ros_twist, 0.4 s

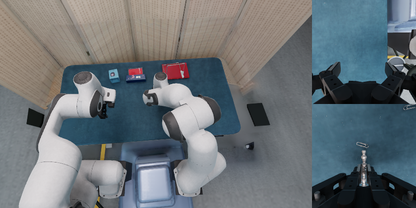R 515 -67 51, 1 1 -100, -98 19 -1, 10. L 334 242 312, -1 -1 -100, -100 3 1, 85. Camera 5 -21 1149, 39 -2 -92, -2 -100 2

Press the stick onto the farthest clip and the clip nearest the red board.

right_twist: {linear: {x: 0.000, y: 0.013, z: -0.021}, angular: {x: 0.00, y: 0.00, z: 0.00}}
right_gripper: {position: 0.000}
left_twist: {linear: {x: 0.000, y: 0.000, z: 0.000}, angular: {x: 0.00, y: 0.00, z: 0.00}}
left_gripper: {position: 0.085}
